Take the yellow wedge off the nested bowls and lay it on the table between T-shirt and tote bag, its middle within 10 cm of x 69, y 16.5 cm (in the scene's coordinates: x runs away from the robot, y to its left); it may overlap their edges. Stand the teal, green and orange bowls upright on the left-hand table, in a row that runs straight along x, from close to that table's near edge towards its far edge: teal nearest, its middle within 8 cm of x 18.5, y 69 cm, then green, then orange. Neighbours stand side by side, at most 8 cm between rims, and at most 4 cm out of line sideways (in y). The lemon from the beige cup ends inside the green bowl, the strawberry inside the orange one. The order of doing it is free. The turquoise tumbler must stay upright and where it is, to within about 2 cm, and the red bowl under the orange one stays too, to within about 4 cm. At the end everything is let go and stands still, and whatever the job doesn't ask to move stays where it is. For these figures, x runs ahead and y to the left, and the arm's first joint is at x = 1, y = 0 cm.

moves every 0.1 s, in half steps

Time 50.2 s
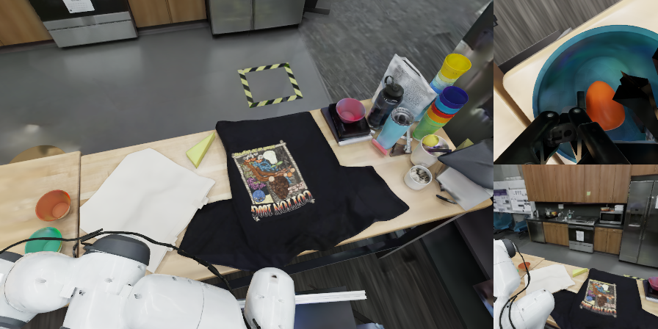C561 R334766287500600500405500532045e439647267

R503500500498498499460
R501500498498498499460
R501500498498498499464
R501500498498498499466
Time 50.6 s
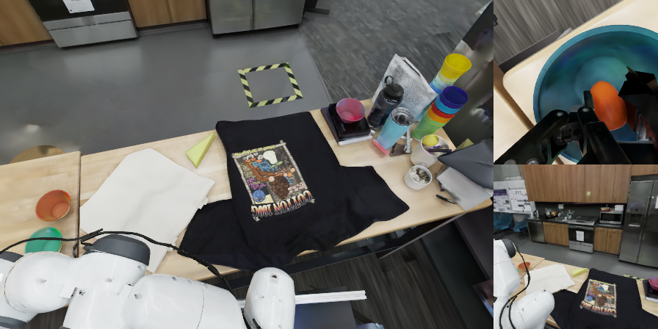C561 R334766287500600500405500532034e439647267

R501500498498500499466
R501500498498500499466
hold
hold
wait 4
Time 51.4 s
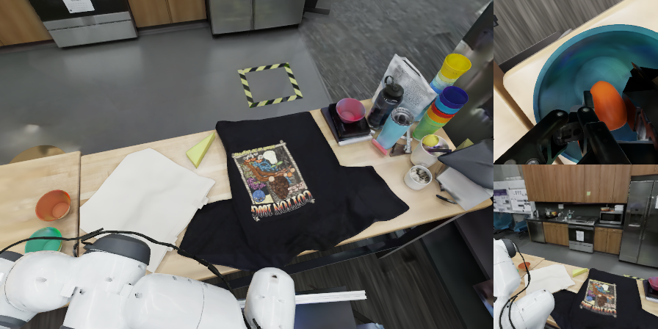C561 R334766287500600500405500532034e439647268

hold
hold
R501484498
R500468500
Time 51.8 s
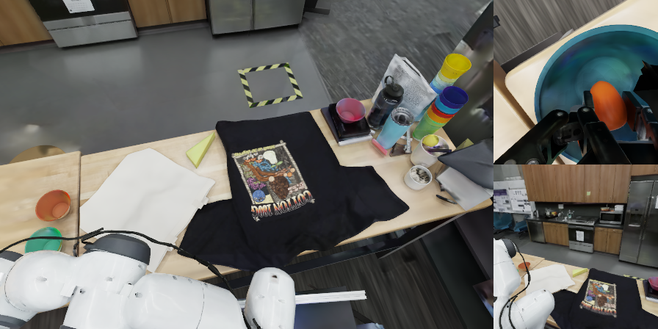C561 R334766286501600499405501532034e439646268

R499440502
R498414503
R499406502
R502408501
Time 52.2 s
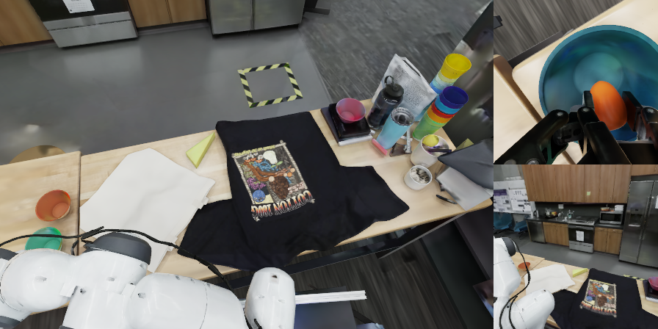C561 R333758287501600499405501531034e440644268

R504436501
R506462502
R507482500
R507490500
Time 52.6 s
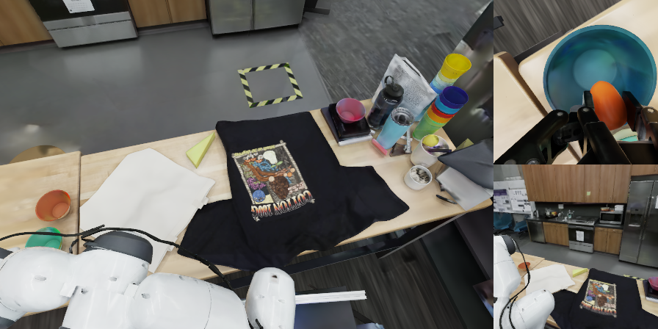C561 R333752286501600499405501531034e442641267

R507492500
R507492500
R506492502
R506490502
R504492501
R502494501
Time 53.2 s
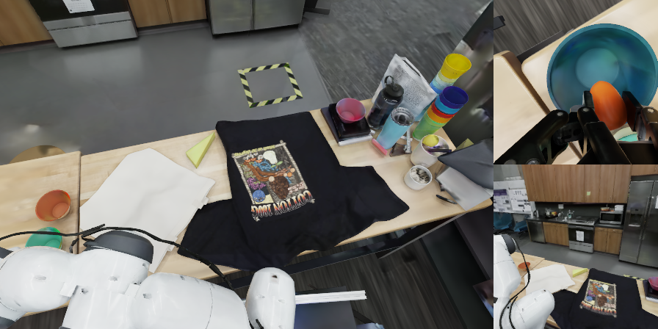C561 R334751287501600499405502531034e442640267

hold
hold
R496502502
R496504502
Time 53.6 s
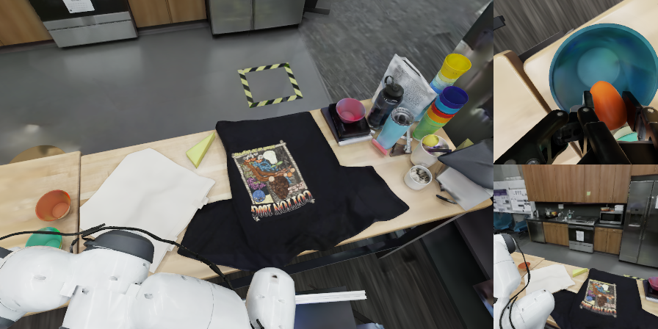C561 R334751286501600499405501531034e443639267

R496502502
R496502502
hold
hold
R495500526504490501490
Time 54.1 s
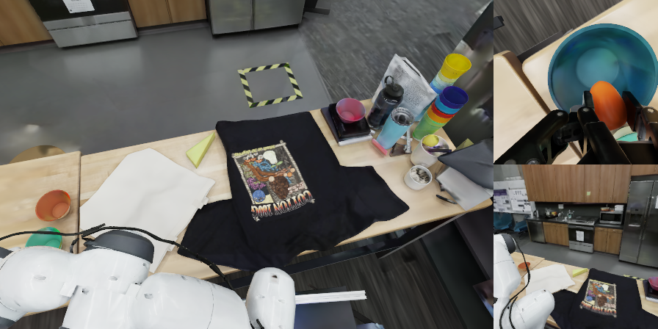C561 R334751287501600499405501531034e443639267

R493500552509480502490
R488498593515464504490
R485498624520452503490
R479498642523446502490
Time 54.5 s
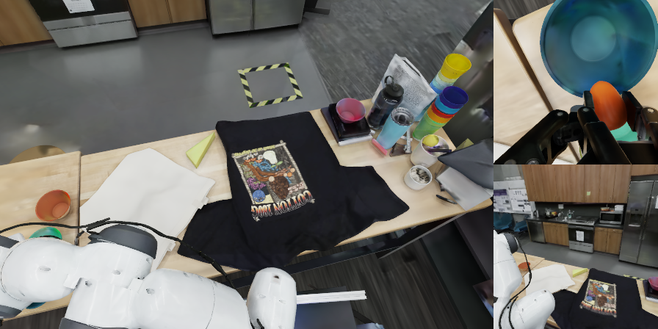C561 R334750296499600504402498518034e443639270

R475500648525442503490
R470504647525440503490
R469508646525440503490
R467508645526440502490
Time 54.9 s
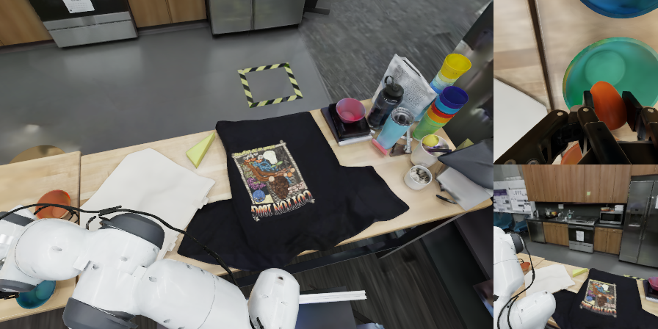C561 R333749317494599514401495488034e444641276

R464508645526440502490
R464508645526440502490
R464508645526440502490
R465508628523446502490
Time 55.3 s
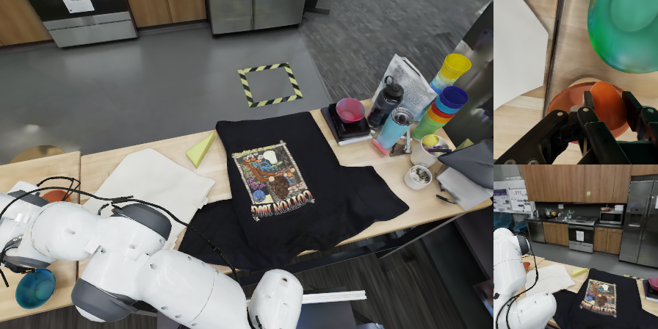C561 R331748339487596523409497459034e444646283

R466508609520454503490
R470508570513468502490
R473510537509482502490
R475508514504490501490
